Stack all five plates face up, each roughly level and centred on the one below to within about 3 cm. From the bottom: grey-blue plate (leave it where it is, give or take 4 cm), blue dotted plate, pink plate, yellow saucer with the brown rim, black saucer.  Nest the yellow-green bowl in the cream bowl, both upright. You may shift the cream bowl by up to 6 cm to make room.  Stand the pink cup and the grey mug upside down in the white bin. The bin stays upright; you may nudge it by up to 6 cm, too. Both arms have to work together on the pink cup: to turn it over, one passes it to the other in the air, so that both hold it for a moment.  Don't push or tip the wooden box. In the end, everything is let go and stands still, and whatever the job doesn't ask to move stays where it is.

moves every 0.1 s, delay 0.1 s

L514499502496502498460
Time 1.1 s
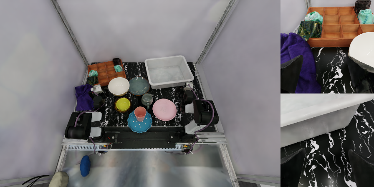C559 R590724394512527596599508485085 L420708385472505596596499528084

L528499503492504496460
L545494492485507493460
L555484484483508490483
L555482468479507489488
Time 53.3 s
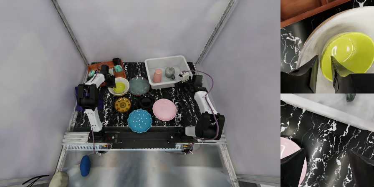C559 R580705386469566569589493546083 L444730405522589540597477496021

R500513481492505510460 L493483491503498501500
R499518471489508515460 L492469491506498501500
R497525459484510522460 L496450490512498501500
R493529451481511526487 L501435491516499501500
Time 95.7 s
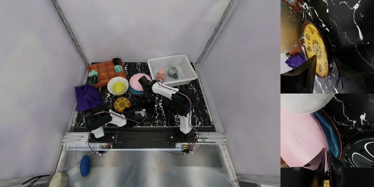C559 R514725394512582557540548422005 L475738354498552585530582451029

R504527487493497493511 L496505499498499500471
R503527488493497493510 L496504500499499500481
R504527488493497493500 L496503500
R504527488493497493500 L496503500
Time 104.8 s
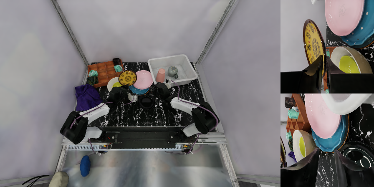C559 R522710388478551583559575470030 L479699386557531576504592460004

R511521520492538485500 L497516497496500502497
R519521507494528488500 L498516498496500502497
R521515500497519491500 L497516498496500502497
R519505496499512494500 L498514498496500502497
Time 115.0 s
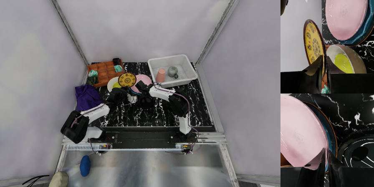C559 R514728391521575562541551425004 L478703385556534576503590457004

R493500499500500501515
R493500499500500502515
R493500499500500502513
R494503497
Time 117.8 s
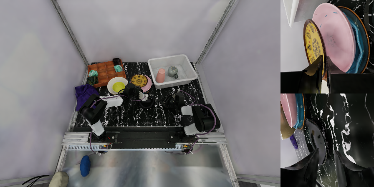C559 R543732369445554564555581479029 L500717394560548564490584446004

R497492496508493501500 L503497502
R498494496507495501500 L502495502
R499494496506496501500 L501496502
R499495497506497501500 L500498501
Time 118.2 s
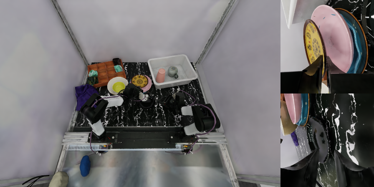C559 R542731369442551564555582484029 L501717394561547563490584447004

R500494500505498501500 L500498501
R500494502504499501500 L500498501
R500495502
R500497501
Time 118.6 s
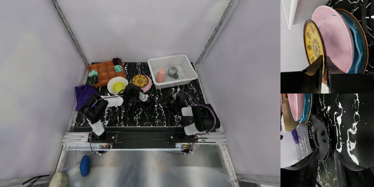C559 R542730368440548564554583489029 L501717394562547563489584447004

hold
hold
hold
hold
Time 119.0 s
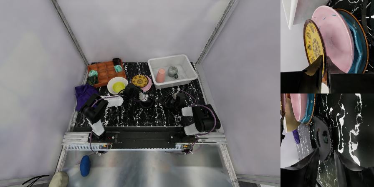C559 R542729368440547565554584490029 L501717394562547563489584447004

R500502499
hold
hold
hold
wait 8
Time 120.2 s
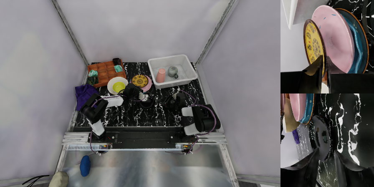C559 R542730368440547565554583489029 L501717394562547563489584447004

hold
L501503501
L502507502499500500496
L504517504499500501496
L506528506498500502496
L506532506497500503496
L505531504497500503496
L502523501497500503497
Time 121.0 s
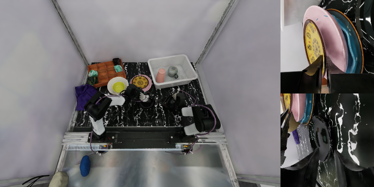C559 R542730368440547565554583489029 L502725395560551561487582445004

L501515499498500502496
L500513497497500502497
L498516495496500503496
L498515495496500503514
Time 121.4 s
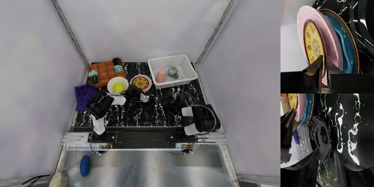C559 R542730368440547565554583489029 L502727396560552561486582444004

L498515495496500503509
L498515494496500503508
L497518493495500503500
L496519492495499504500
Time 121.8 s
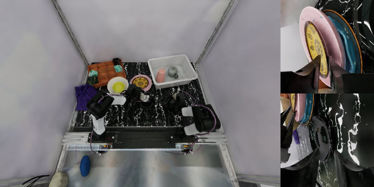C559 R542730368440547565554583489029 L503726397560551561487582445013

L496520492495499504500
L496519492495500504500
R495505502499498499500 L494514490496500503500
R490509504497496499500 L492507488497500502500
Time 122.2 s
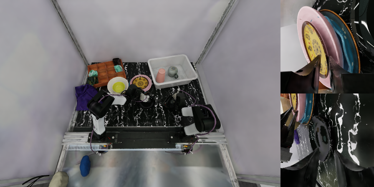C559 R542730368440547565554583489029 L503728396560552561486582444013

R485514506496494499500 L489496480
R480515509496493499500 L484488473499501500500
R480508511499493499500 L471476469
R481503512501494500500 L463466471
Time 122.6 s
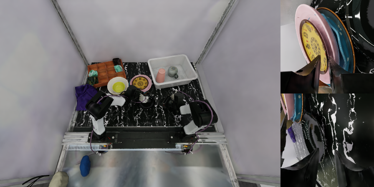C559 R539736368439553558556582484029 L500726393560552561486581444013

R483500512502494500500 L453460474499501500540
R483501513502495500500 L446462475497502502540
R483501511502494500500 L442469474495502504540
R482502510502494500500 L443475470492504505533
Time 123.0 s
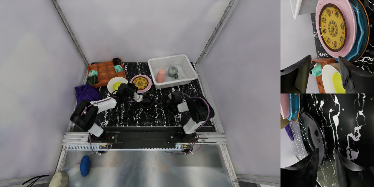C559 R535738369436555554557581485029 L488707390561545566491586450053

R485501508502495500500 L445482468490505505528
R487501506502496500500 L445486467489506505516
R491502504501497500471 L452492470489506504500
R493502504501497499471 L461493474491507502500
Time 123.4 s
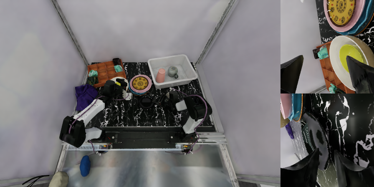C559 R532738370434554552557581488025 L469695386558546567490586449083

R495501505501498500480 L480501478492508501500
R495498506 L495508481492508500500
R495498506 L506510484493507500500
R495498506 L508507487494506499500
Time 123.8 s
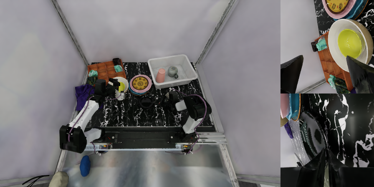C559 R531739370434555552557581487004 L459693383558550565488584446083

R495498505 L506504490496504499500
R497498504 L506503490496504499500
R498498503 L505502492497503499500
R498498503 L504500494498502499500
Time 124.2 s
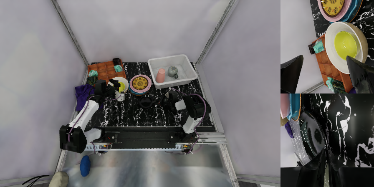C559 R531739371433554551557581488004 L460694381560552561487582444083

R498498503 L503498497
R499498503 L502498499
R499498503 L501498500
R500499502
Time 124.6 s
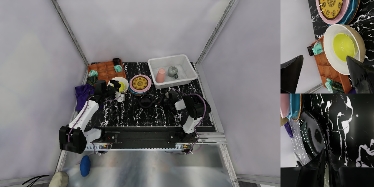C559 R530739371433554550557581489004 L461694380561552560486581443083

R500499502
R500499502
R500499502
R500498502
R500499502
R500498502
R500498502
R500498501
R500498501
R500498501
R500498501
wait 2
R501498499
R502498497
R505496492
R508495486
R510489480
R512484476
R509475477
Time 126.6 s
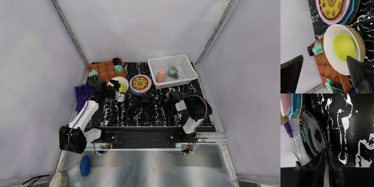C559 R531738369434554552558581490004 L461694380561552560486581443083

R508468480
R506466482496502500496
R504468483493505500496
R499468491492511500496
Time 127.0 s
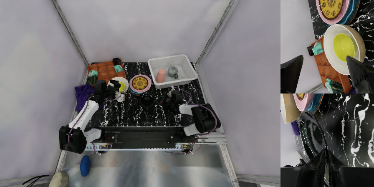C559 R533725367434550556557582494004 L461694380561552560487581443083

R495468498492516501496
R490474507492519502496
R490480516492522502496
R490488529492525502496
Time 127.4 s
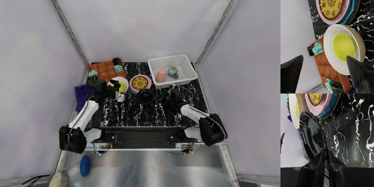C559 R530714368440550563556582488004 L461694380561552560487581443083

R490493538493526502496
R488497545495527502496
R488497547496527502496
R487494548499527503496
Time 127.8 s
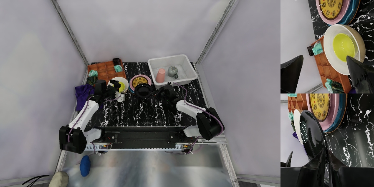C559 R524712378454553571553581474004 L461694380561552560487581443083

R487490549500527503496
R488494547501527504496
R489499544501527503496
R491506537501526503496
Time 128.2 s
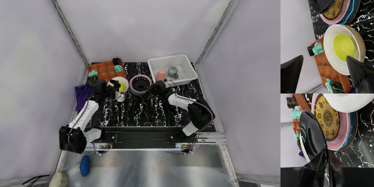C559 R517711392470553579546581463004 L461694380561552560487581443083

R493510532501525502496
R498507524501521502496
R502503518501517502496
R506498511501513502496
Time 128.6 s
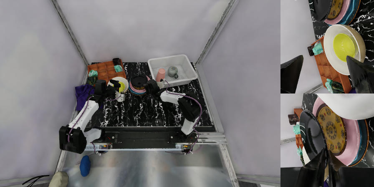C559 R512715400484553583538581456004 L461694380561552560487581443083

R508496507501509502496
R507497504501507501496
R506498502500505501496
R506498502500504501496
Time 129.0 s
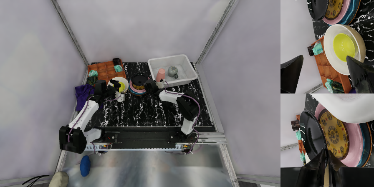C559 R512715402489552585535582454004 L461694380561552560487581443083

R505499501500504501496
R504499501500503500496
R504499501
R502499500
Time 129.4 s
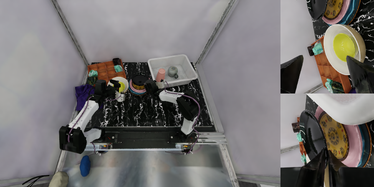C559 R513715402491552585533582453004 L461694380561552560487581443083

R501498500
R500498500
R500498500
R499497500
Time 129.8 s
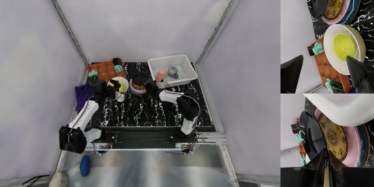C559 R514715402492552585533582453004 L461694380561552560487581443083

R499497500
R500497500
R499498500
R500498500
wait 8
R498504499499502500496
R497510498499504500496
R495522496497507499496
R493535494495509497496
R496542494493508496496
R501546494492506494496
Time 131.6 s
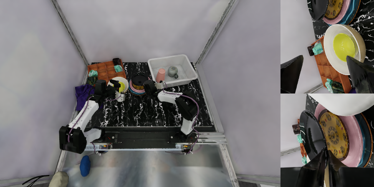C559 R511717402494552585531582452004 L461694380561552560487581443083

R508539493492505493496
R510530495493504493496
R509523496495503494514
R507520497496503495509
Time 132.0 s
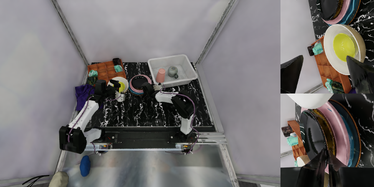C559 R511724400498557582532578447005 L461694380561552560487581443083

R506518497497503496508
R506520496496502496500
R506521496496502495500
R506521495496502495500
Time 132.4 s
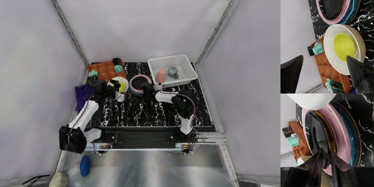C559 R511723400498556583532579447014 L461694380561552560487581443083

R505520495496501495500
R506513493496500496500
R507506490497500497500
R513497482498499498500
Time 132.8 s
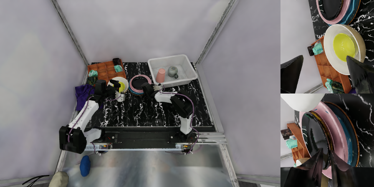C559 R511725401500556583531578446013 L461694380561552560487581443083

R519488475499499499500
R535482468
R547476467
R559474469499498499540
R567478469497497497540
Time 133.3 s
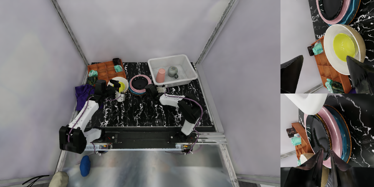C559 R519718393499554584529580448018 L461694380561552560487581443083

R570483470495497496540
R566487468494495495533
R553495468493493495529
R545503469492492494517
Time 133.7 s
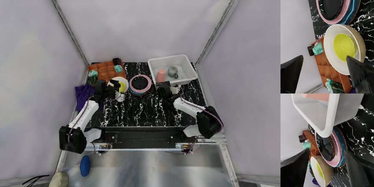C559 R540705388502551586525583451075 L461694380561552560487581443083

R530512474491492494500
R519517477490492495500
R508521481491492495500
R503521484491493496500
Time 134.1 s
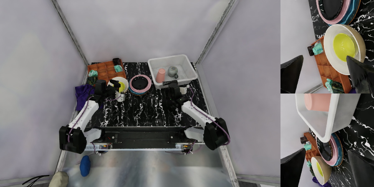C559 R550700384502551586527583450084 L461694380561552560487581443083

R501520486493494497500
R502518488494495497500
R502516489494495497500
R502515490495496497500
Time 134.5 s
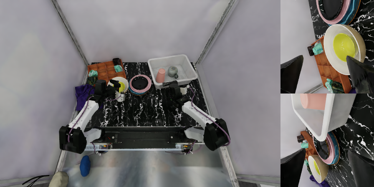C559 R551702383500553585529581449084 L461694380561552560487581443083

R502513491495497498500
R501508494497498499500
R501504497
hold
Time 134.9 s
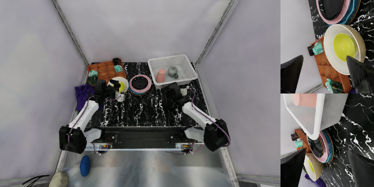C559 R551706380499557582532578446084 L461694380561552560487581443083

hold
hold
hold
hold
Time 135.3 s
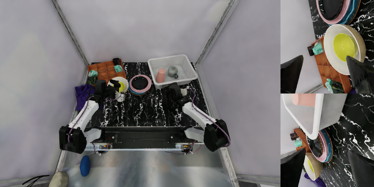C559 R551706380498557582533578446084 L461694380561552560487581443083

hold
hold
hold
hold
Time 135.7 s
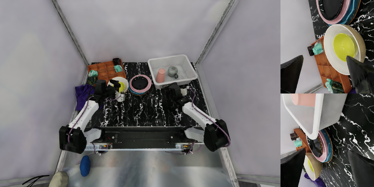C559 R551706380498557582533578446084 L461694380561552560487581443083

hold
hold
hold
hold
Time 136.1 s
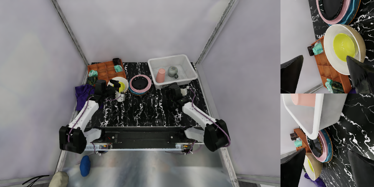C559 R551706380498557582533578446084 L461694380561552560487581443083

hold
hold
hold
hold
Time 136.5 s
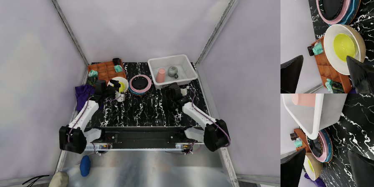C559 R551706380498557582533578446084 L461694380561552560487581443083

done
